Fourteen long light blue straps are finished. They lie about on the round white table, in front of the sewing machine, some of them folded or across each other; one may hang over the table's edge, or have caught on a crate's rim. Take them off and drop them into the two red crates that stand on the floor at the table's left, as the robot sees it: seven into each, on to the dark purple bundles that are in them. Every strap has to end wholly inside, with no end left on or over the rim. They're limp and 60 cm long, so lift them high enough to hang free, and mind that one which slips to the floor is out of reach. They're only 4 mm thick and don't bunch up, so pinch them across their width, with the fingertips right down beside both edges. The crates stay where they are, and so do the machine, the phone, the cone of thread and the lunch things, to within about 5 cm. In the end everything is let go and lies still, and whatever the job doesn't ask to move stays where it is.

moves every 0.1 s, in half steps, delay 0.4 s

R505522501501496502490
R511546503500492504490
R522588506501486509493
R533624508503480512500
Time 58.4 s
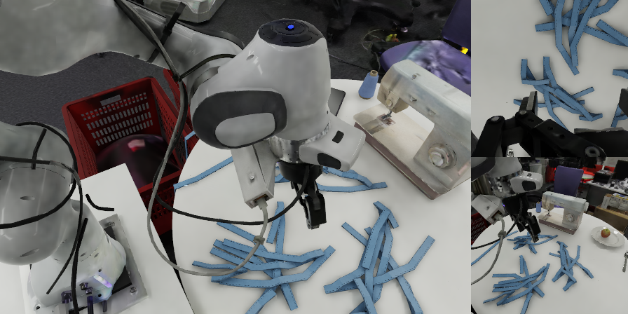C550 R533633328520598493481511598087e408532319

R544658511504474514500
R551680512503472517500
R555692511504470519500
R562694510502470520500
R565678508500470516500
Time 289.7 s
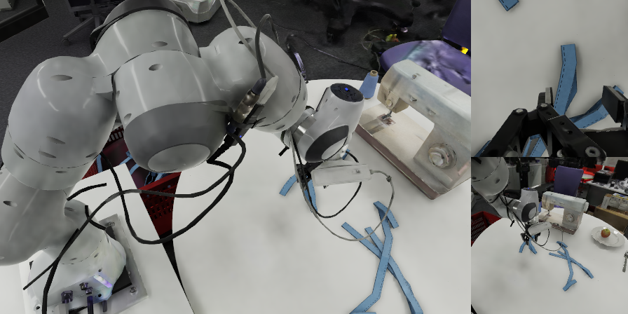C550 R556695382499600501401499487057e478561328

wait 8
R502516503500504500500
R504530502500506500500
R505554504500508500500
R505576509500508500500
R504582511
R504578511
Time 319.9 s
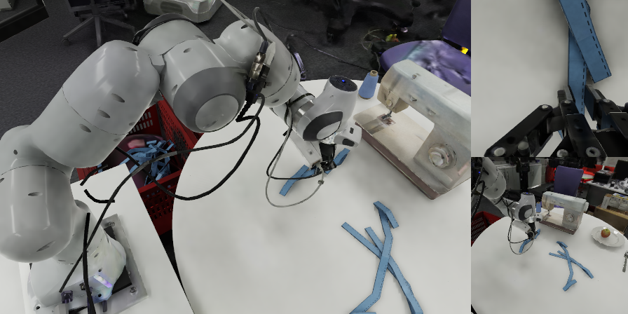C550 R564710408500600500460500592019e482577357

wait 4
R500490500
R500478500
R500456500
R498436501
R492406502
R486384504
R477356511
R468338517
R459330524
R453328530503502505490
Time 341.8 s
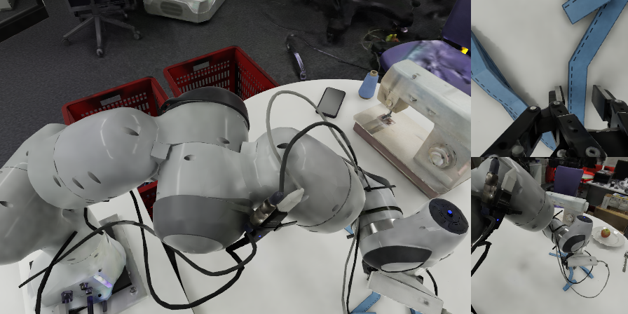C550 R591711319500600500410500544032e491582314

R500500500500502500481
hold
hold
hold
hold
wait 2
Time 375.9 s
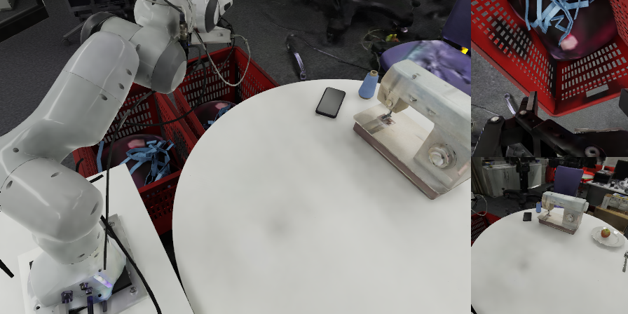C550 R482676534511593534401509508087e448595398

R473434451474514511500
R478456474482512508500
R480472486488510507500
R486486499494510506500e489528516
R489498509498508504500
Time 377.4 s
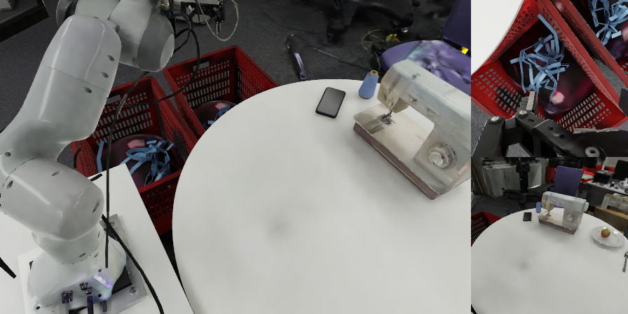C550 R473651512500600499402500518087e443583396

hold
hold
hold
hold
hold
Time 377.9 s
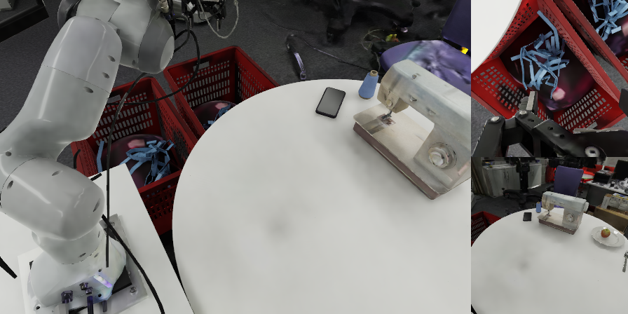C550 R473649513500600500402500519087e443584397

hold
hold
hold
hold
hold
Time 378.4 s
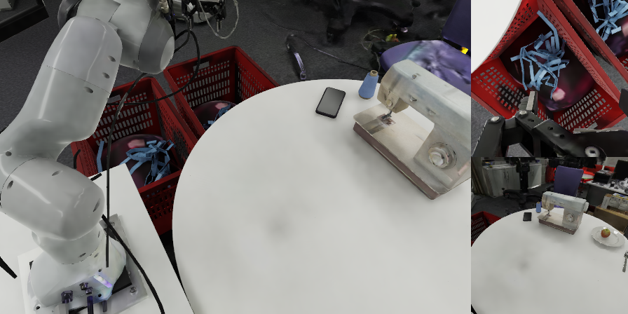C550 R473649513500600500402500519087e443584397

hold
hold
hold
hold
hold
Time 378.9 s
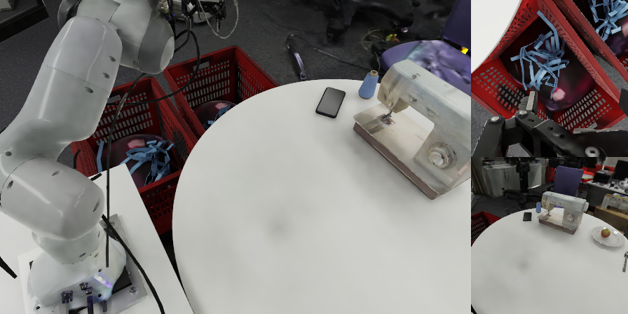C550 R473649513500600500402500519087e443584397

hold
hold
hold
hold
hold
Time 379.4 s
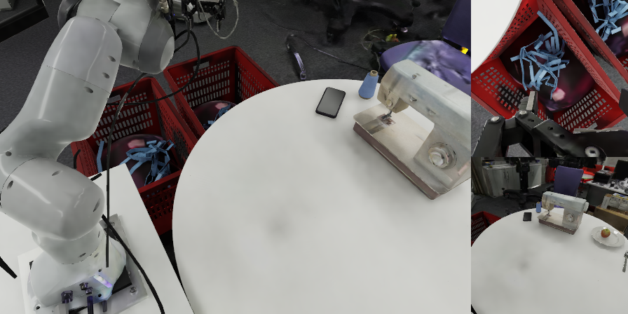C550 R473650513500600500402500519087e443584397

done
